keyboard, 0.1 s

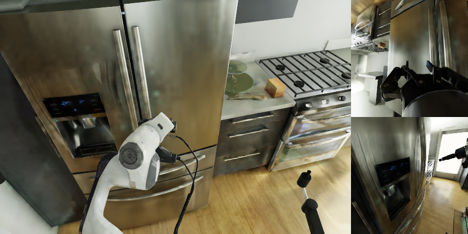R -65 620 658, 19 44 88, -98 1 20, 63. Camera 1322, -2 68 74, 100 2 0

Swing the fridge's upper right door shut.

> d1 s2 z17
